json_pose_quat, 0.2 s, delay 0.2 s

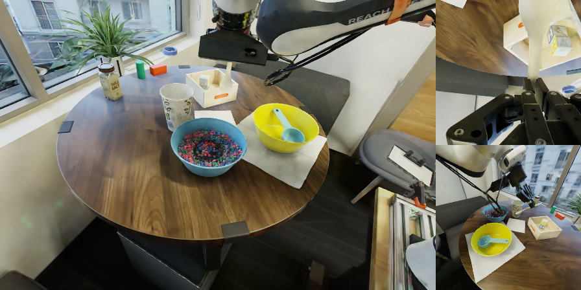R 691 -46 182, 28 -60 -75, 91 41 1, 9. Camera 413 503 404, 34 -66 -67, -84 -53 9
{"arm": {"position": [0.691, -0.046, 0.182], "rotation": [0.296, 0.507, 0.787, -0.188], "gripper": 0.009}}

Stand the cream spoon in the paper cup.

{"arm": {"position": [0.721, 0.009, 0.226], "rotation": [0.388, 0.479, 0.746, -0.252], "gripper": 0.000}}
